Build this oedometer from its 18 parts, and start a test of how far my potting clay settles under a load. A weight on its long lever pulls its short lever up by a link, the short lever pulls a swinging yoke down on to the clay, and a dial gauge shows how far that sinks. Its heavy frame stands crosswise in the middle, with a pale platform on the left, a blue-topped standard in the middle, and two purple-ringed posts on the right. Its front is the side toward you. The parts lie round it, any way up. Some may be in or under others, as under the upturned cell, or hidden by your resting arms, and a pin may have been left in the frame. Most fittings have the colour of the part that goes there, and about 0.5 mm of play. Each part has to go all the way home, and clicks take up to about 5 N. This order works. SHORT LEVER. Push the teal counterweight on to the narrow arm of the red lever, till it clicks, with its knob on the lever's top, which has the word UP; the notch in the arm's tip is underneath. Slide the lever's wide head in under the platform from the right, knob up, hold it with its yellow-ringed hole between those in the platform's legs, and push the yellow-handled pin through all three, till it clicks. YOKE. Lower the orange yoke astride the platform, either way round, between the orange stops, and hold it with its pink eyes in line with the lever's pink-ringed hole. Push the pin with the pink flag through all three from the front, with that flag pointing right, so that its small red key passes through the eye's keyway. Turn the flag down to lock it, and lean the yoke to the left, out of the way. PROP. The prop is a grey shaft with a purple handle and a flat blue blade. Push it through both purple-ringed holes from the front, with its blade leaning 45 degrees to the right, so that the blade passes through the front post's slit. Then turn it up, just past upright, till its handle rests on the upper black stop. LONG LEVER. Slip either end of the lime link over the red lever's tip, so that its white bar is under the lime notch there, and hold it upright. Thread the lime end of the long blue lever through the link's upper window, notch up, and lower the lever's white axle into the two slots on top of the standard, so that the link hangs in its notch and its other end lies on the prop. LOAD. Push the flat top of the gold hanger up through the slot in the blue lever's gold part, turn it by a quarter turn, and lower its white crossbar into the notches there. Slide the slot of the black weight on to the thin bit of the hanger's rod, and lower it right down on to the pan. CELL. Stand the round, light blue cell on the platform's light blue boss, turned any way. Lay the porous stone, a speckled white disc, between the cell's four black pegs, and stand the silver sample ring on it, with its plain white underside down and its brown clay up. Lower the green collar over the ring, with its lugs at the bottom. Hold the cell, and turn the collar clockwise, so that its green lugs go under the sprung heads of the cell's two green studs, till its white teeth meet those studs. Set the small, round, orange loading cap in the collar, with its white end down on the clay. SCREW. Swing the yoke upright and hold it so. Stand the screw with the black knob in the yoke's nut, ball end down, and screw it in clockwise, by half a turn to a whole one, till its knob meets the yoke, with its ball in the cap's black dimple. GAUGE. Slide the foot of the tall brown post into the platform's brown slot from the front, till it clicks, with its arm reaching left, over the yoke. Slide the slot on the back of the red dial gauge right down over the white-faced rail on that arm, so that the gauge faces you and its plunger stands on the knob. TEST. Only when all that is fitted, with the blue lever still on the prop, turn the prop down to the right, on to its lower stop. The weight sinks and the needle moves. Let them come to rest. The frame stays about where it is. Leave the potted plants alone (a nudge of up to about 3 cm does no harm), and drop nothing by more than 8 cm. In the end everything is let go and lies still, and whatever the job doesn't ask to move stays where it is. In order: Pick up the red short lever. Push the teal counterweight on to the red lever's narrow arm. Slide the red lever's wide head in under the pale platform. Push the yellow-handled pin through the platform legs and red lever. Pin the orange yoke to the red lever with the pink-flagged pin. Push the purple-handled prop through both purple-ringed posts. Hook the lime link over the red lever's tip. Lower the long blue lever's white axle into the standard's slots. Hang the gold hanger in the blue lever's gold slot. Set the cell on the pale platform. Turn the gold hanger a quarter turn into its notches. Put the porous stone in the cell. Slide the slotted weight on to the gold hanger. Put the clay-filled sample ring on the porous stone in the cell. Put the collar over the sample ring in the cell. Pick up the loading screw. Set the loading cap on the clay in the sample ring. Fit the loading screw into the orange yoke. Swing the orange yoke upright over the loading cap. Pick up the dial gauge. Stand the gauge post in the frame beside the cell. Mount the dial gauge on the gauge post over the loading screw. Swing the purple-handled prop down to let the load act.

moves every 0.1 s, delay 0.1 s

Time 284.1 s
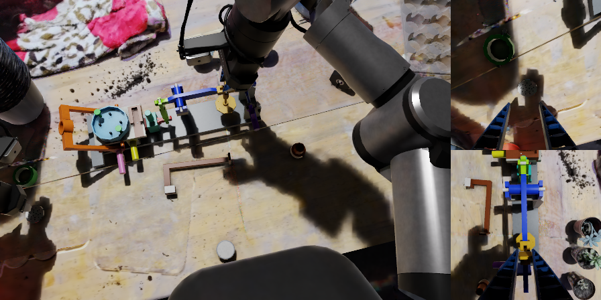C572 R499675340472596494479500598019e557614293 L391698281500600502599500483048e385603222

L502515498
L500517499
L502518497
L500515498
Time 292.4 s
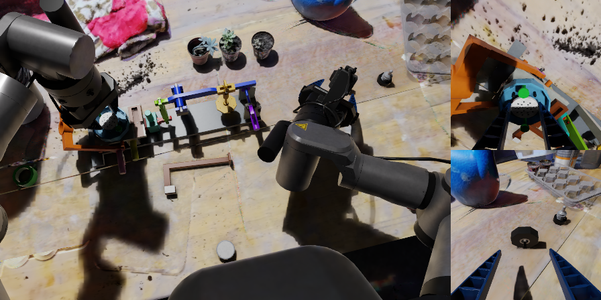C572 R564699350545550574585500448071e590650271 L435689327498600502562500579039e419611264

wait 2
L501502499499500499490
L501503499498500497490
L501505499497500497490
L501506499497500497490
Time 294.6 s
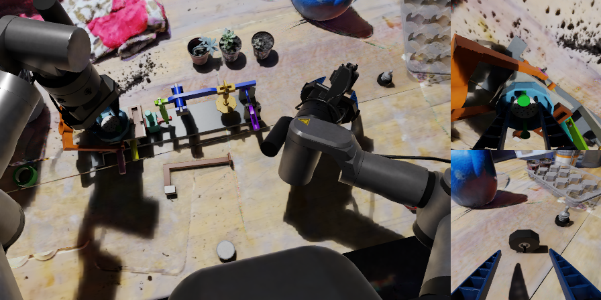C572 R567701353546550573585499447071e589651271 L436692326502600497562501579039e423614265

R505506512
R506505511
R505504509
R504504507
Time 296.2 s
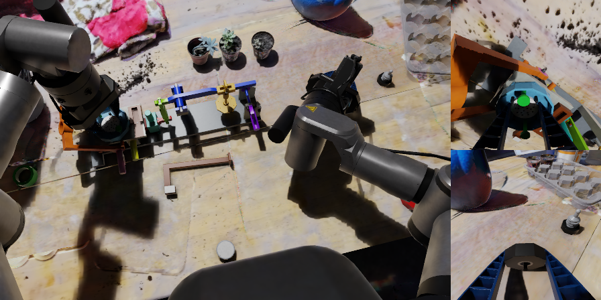C572 R571706361546550573585499447052e587651272 L436692326502600497562501579039e423614265

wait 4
L500501500500500500514
L500501500500500500507
L500501500500500500505
hold
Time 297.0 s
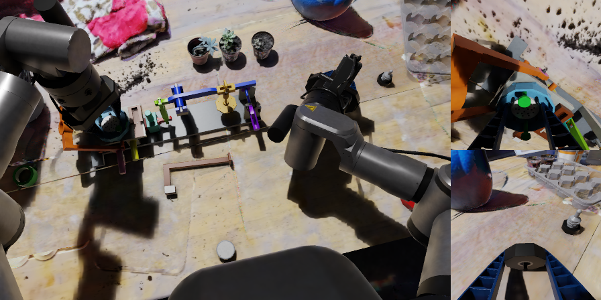C572 R571706361546550573585499447052e587651272 L436693326502600497562501579047e423614265

hold
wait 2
R498487498500499500490 L500487500
R496474497500498500490 L501476500
R483469489501490501490 L505470499501499499500
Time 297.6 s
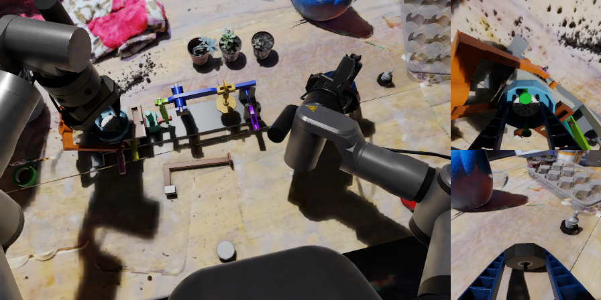C572 R570704360546551573585498447052e589650272 L436691326502600496562502579046e422613265

R471473479501482501490 L510472495501498498500
R464482468499478500490 L521486485499497497500
R461486465499476499490 L531498477498495496500
R457490464500475500490 L538506471498495495527
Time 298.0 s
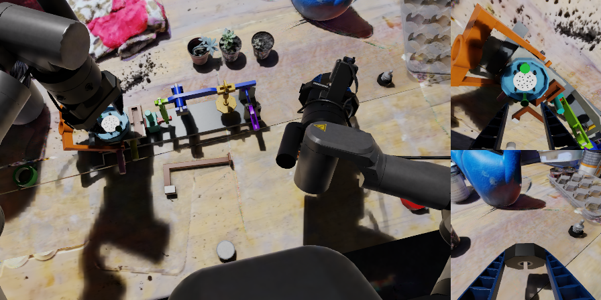C572 R558693351526550582595499470052e598644269 L442683321505600496558501581046e418608263

R458493463500475500490 L538508469498494495527
R458498461499475500490 L539508468498494495516
R458500462499475500490 L538508469498495495500
R457501461499475500490 L536508471497495495500
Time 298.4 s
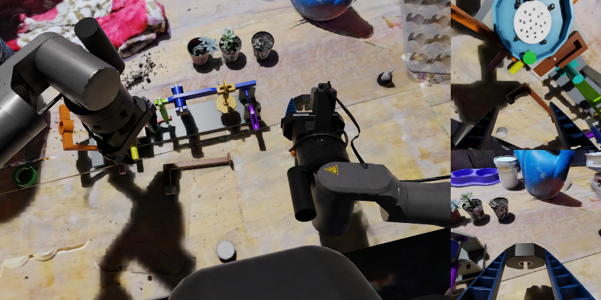C572 R541690336495550586600499506052e606640264 L459687309512599494550500587072e413609260

R458501461499476500490 L534508473497495495500
R458502461499476500490 L530507476498495496500
R457502462499476500490 L527506478499496497500
R457503461499476500490 L521505483499497498500
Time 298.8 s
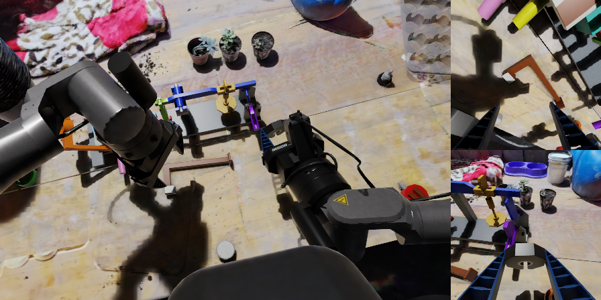C572 R523690321465550579591499541052e609637261 L473691298519598491543500590072e412610259

R457503462499476500490 L517504486499497498500
R458506463500475500490 L517504487499497498500
R458508463500475501490e498503501 L517504486499498498500
R463514466499477500490 L510503492
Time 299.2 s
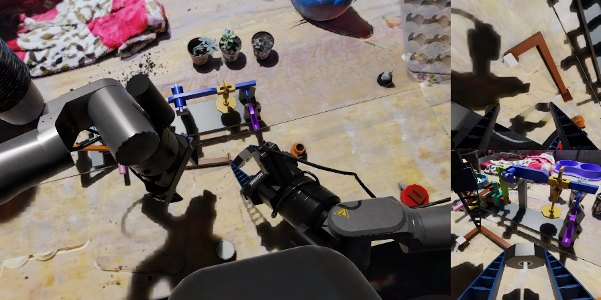C572 R505692305440551562571498570052e609636261 L481692292522597491538500592072e412611259

R464516468499479500490 L503501498
R469517473500481500490
R472518476499483501490
R481520484499489500490
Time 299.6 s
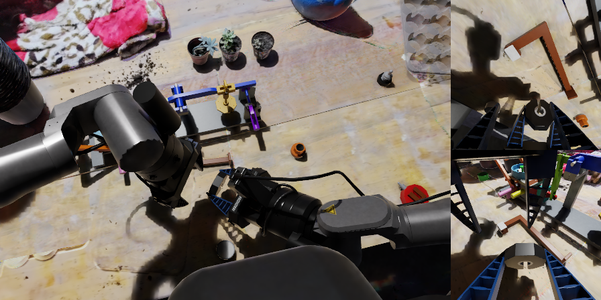C572 R492698293424551541547499588052e606639264 L482693291523597490538500592072e412612260

R487520489499493500490
R494511493500496501490
R498503497
hold
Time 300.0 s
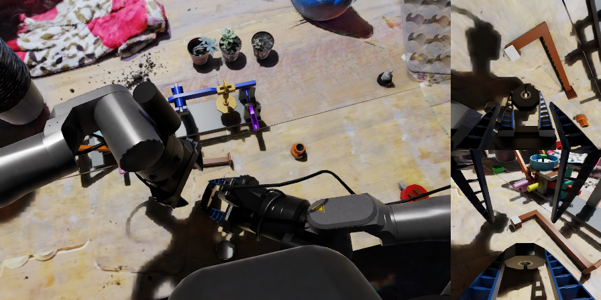C572 R488704289421551534539498592052e604642265 L482693291523597490538500592072e412612260

hold
R499499499
R499499499
hold
hold
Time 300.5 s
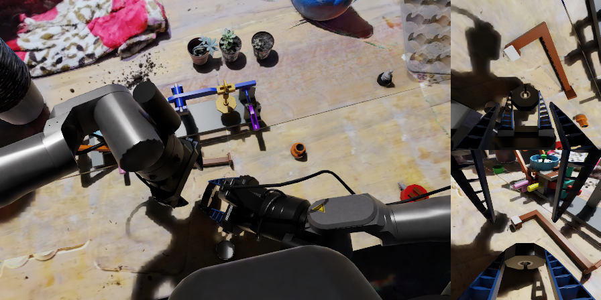C572 R488704289421551534539499592052e604642264 L482693291523597490538500592072e412612260

R499503499
R499505499
R500505499
R500504500
R500502500
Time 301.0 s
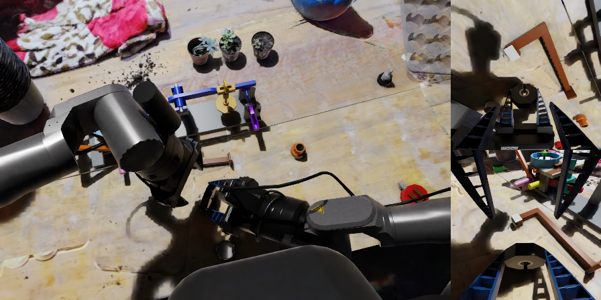C572 R488706289421551534539499592052e603643264 L482693291523597490538500592072e412612260

hold
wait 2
R500501500
R500502500
R500502500
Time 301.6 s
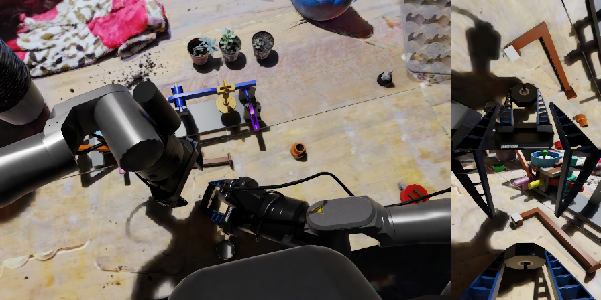C572 R487706289421550534539499592052e603644264 L482693291523597490538500592072e412612260

R500502500
R501502500
R501502500
R501502500
R500500500
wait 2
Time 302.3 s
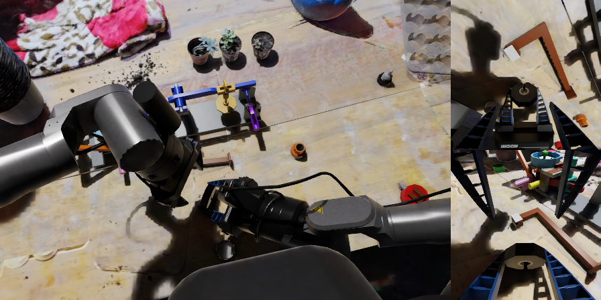C572 R487706289420550534539499592052e603644264 L482693291523597490538500592072e412612260

hold
hold
R500500500500500500515
R500500500500500500515
R500500500500500500513
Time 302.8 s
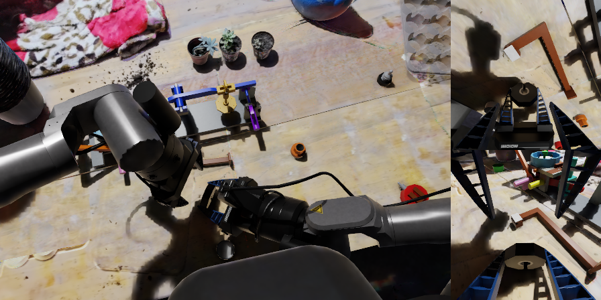C572 R487706289421550534539499592058e603644264 L482693291523597490538500592072e412612260

hold
hold
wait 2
R511493495
R523485490
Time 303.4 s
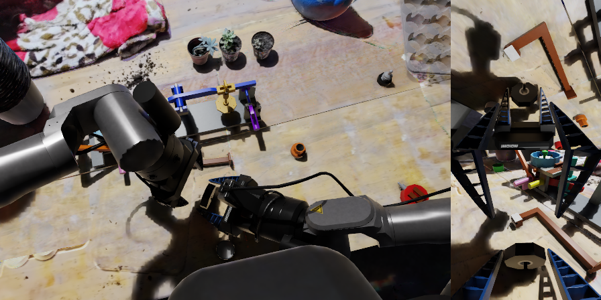C572 R488706288421550534539499592065e604643263 L482693291523597490538500592072e412612260

R531481490495504501500
R533480493491508503500
R534480497487512504500
R535481499484514503500
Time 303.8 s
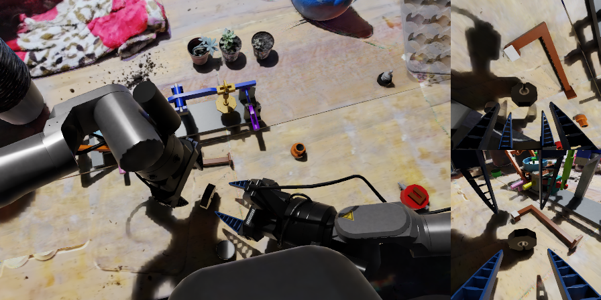C572 R500699285422551535546509588065e613634257 L482693291523597490538500592072e412612260

R521488499491508502500
R506496500
hold
hold
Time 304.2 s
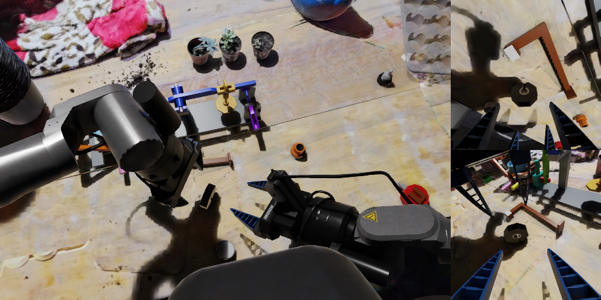C572 R507695285424554537554519582065e618626253 L482693291523597490538500592072e412612260

hold
L509508495
L516514492499501499500
L512512490
L506514494
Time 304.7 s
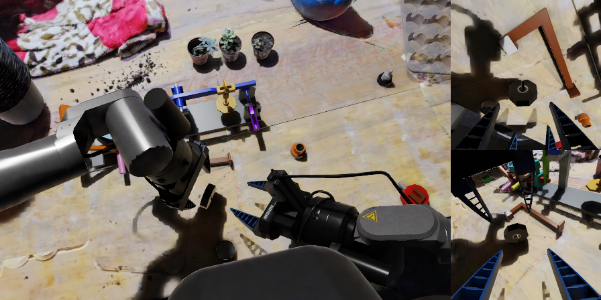C572 R507695285424553537554519582065e618626253 L486696290524597490539500592072e414613261

L504517496
L503516495
L502513497
L502511498
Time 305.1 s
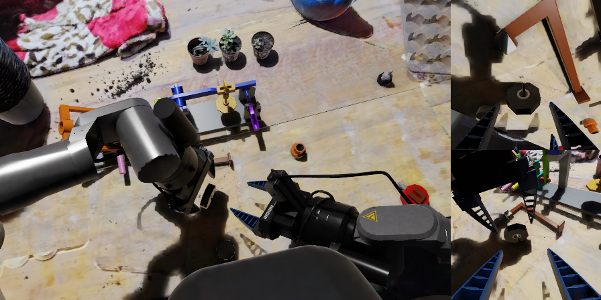C572 R507695285424553537554519582065e618626253 L489701289524597490539500592072e416616262

L501511497
L500510497
L500509497
L500507498
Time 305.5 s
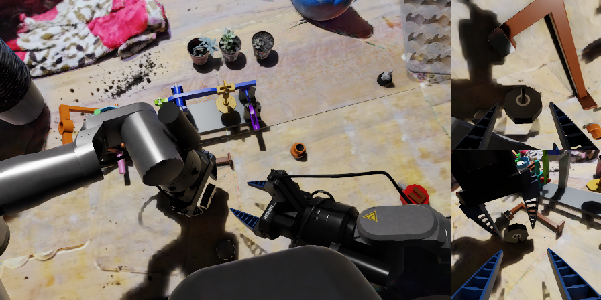C572 R507695285424553537554519582065e618626253 L489704288524597490539500592072e416618262

L500507498
L500507498
L500505498499500500460
L500503498499500500460
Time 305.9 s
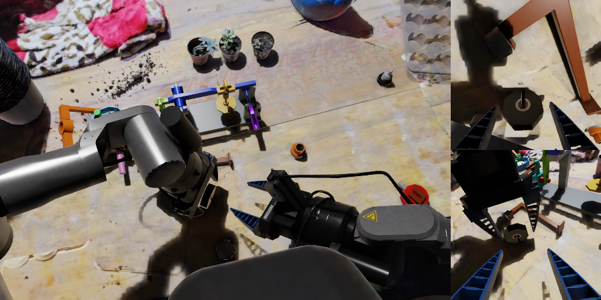C572 R507695285424553537554519582065e618626253 L490706288524597490539500592065e417619262

L499502498499500500460
L499502498500500500460
L499502498500500500460
L499502498499500500460
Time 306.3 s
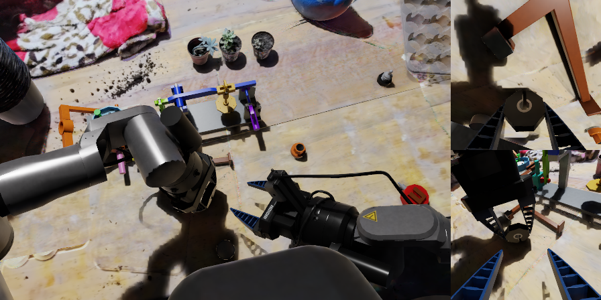C572 R507695285424553537554519582065e618626253 L490706288524597490539500592052e417619262

L499502498
L499502498
L499502498
L499502498
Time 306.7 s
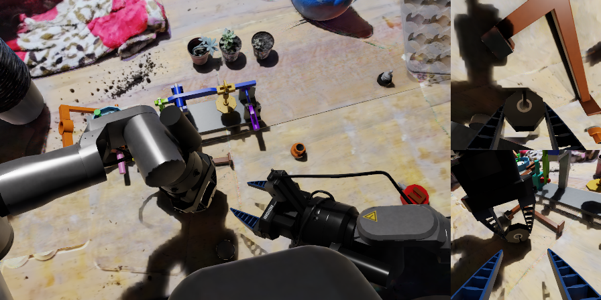C572 R507695285424553537554519582065e618626253 L490706288525596490539500592052e417619262

L499502498
L499502498
L499502498
L499502498
R504497504495504501489 L499487499500500500490
R507495507490508502489 L499473500501501500490
R508491511489510503493 L502468507508505502490
R509491512488511503500 L503472511514509506490
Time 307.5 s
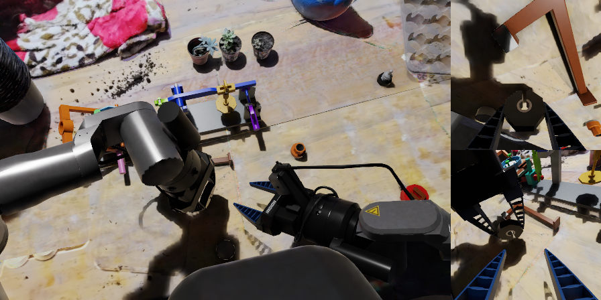C572 R508694287426556537560529575056e618623254 L490701288523597491540499592052e416616262

R512490513486513503500 L503481514518513508490
R513488515484515504500 L503489517519514509490
R513487516483516504500 L504495517519515510490
R512487516483515504500 L505496518520515510490
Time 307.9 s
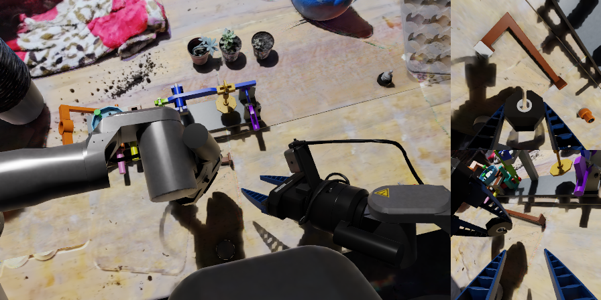C572 R513691292431561538571548551055e619616254 L490695294512599512556483581052e420608264

R512487516483515505500 L505497518520515510490
R514487518483516504500 L505498518519515510490
R515488518483515504500 L505498518519514510490
R514487518484515504500 L504498518520514509490
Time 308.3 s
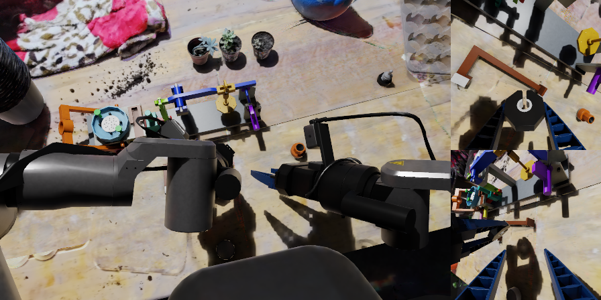C572 R518686297435568535575563518055e618607255 L492694303502592538574473561052e427606267

R514489518484515503500 L504498517519515509490
R513489516485514503500 L504499517519515510490
R513490516486514503500 L505499518520514510490
R513491514486513503500 L505499517519514510490
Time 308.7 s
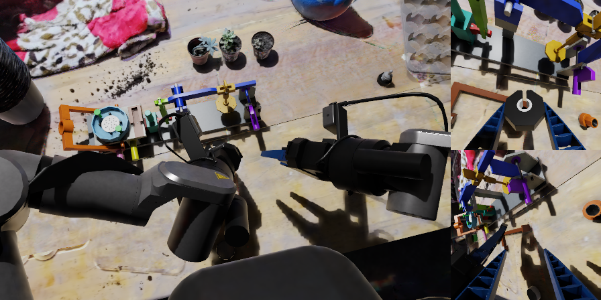C572 R523682303438572531572568486055e618601254 L493693311501578562588471536052e432607269

R511492512487512503500 L504499518519514510490
R510492513488511503500 L503499518519514510490
R508493510491509502500 L503500517519514510490e500525500
R508493509492508502500 L503500518519514511490e495530499
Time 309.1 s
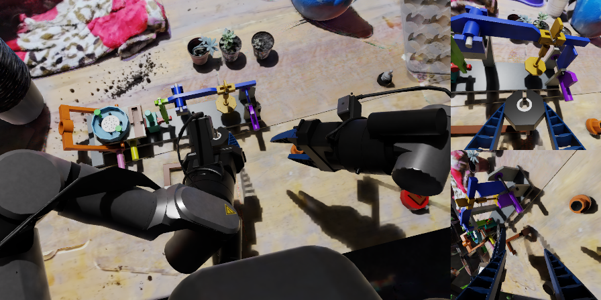C572 R527680307440575527565565461055e618599254 L495692319506558581597478509052e437612270

R507494507492507502500 L502502516518512509490
R508495509493507501500 L502501516518512509490
R504497505496504500500 L502500516516512509490e493522496
R501498502 L502500515515511508490e487525494
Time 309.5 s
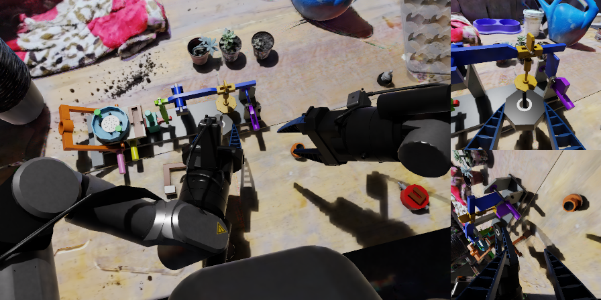C572 R529678310441577524559562448055e617598254 L497692326516536592599493486052e436621269

L500502518509505504490
L501503522504502502490
L503499514e496509497
L501497505e494509497
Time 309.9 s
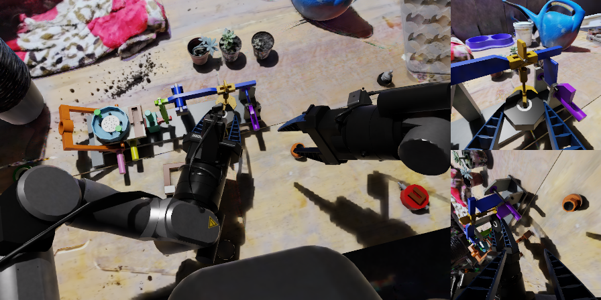C572 R529677310441577524559561447055e617598254 L498693332522528594597501477052e434626268

L499498501
L500498502
L500497502
L500497501
L500498501
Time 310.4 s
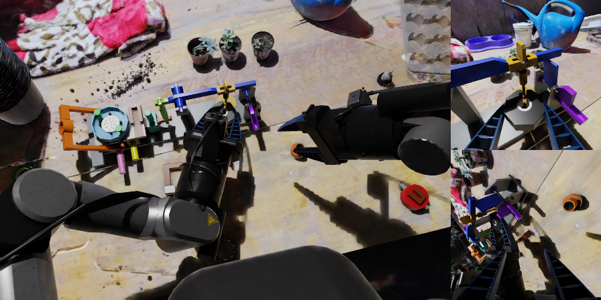C572 R529677310441577524559561447055e617598254 L498693333522527594597501477052e433628267

hold
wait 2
L500499504501499500490
L500500507502499500490
L502501507e493515494
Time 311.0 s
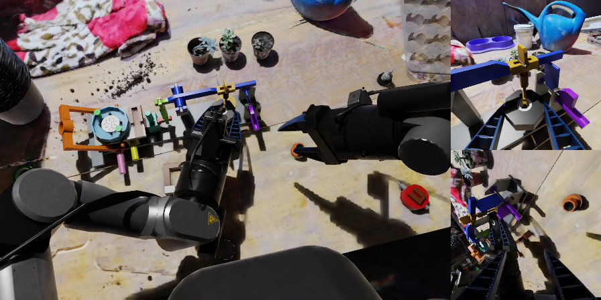C572 R529677310441577524559561447055e617598254 L498692334521526594598501478052e432629267

L503502505e489517492
L500502508
L501501509
L502501507e495510495
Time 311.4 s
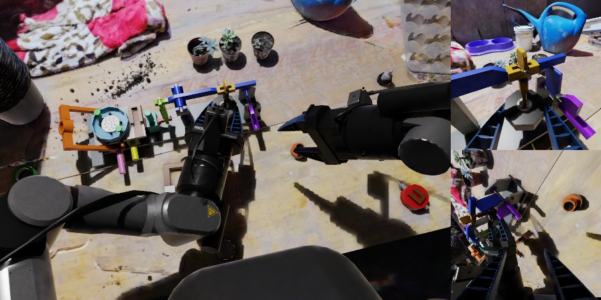C572 R529677310441577524559561447055e617598254 L498693337521525595598501478052e431633265

L504501505e494512494
L500502506
L501501507
L501501505
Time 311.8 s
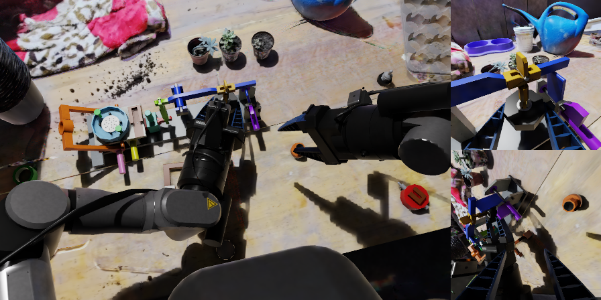C572 R529677310441577524559561447055e617598254 L499693340521525595598501478052e430636264

L502501502e497507496
L503501502e497509496
L500502502
hold
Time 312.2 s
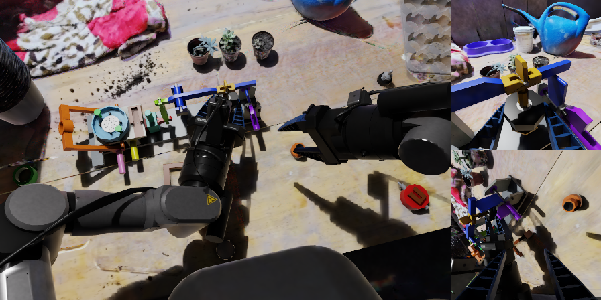C572 R529677310441577524559561447055e617598254 L499693341521525595598501478052e429638263

hold
hold
L501504499
L501506499
L501507499
